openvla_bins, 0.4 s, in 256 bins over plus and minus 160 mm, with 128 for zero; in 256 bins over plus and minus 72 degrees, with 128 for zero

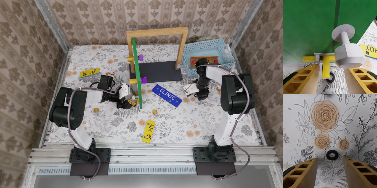R 327 1 1054, 4 48 88, -26 -84 47, 44. L -43 33 996, 89 17 43, 9 85 -52, 44. Camera 950, -3 -49 -87

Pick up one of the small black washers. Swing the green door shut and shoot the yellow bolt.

128 128 128 128 128 128 120 128 128 128 128 128 127 120
